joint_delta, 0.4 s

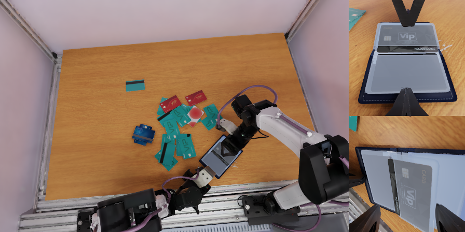R joints 15 99 58 -61 -25 -25, 211 -174 44, -30 36 -88, 54 -70 -47, 55. L joints -80 115 30 57 -26 -14, 144 -90 16, 57 -70 -43, -77 -63 1, 0. Camera 68 32 864, 34 -1 -94, -9 -100 -2

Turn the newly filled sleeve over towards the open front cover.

R436606573354351335490 L498513500491499497500
